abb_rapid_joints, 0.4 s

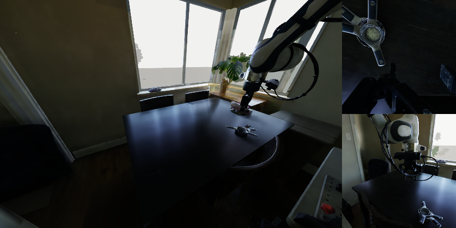R joints -7 6 -10 -137 0 144 -33, 477 -156 252, 0 -3 -100, -27 96 -3, 66. Camera 186 503 504, 79 -41 -46, -47 -89 0
MoveAbsJ [-7.2,5.6,-10.5,-137.5,-0.4,144.3,-32.9], vmax, fine, tool0;
g_MoveTo 66.2;

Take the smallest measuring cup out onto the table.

MoveAbsJ [-10.8,16.9,-9.7,-129.7,4.7,147.6,-45.6], vmax, fine, tool0;
g_MoveTo 55.6;
